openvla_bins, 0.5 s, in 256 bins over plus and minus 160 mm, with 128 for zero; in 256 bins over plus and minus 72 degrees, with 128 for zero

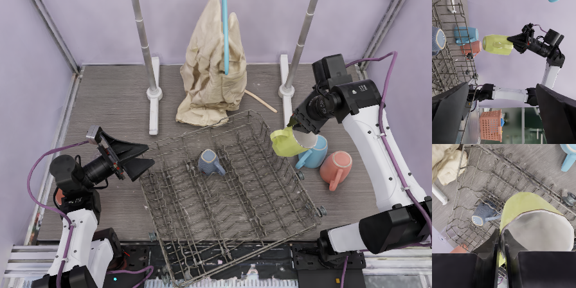R 205 -54 842, -14 4 99, 71 70 7, 6. L -184 28 830, 79 -54 28, 0 -46 -89, 88. Camera 977, -2 -49 -87

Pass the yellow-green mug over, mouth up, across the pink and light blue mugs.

165 125 136 118 159 119 0 129 129 127 128 129 128 255
